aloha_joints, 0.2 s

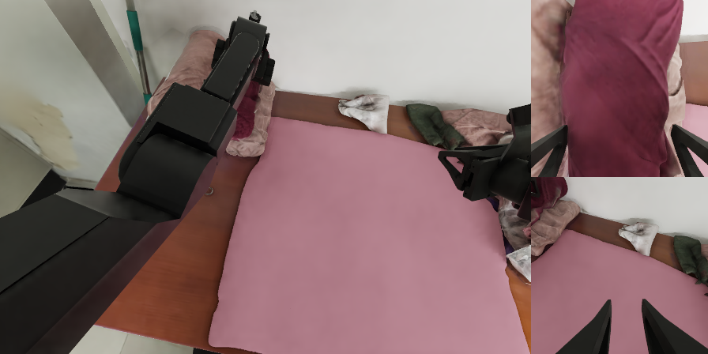R joints -2 74 37 -131 -64 -37 16, 468 -313 234, 82 18 -55, 23 -97 2, 29. L joints 51 7 -22 46 -4 12 -71, 777 87 171, 50 18 -85, -11 -96 -27, 99. Torso joints 14. Base. Camera 219 26 579, 51 0 -86, 0 -100 1
[0.895, 0.121, -0.380, 0.795, -0.078, 0.201, -1.240, 0.99, -0.029, 1.298, 0.640, -2.278, -1.111, -0.638, 0.288, 0.29, 0.014, 0.000, 0.000, 0.000]

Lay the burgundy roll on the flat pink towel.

[0.905, 0.113, -0.413, 0.761, -0.056, 0.206, -1.213, 1.00, 0.035, 1.367, 0.591, -2.278, -1.236, -0.638, 0.146, 0.30, 0.014, 0.000, 0.000, 0.000]
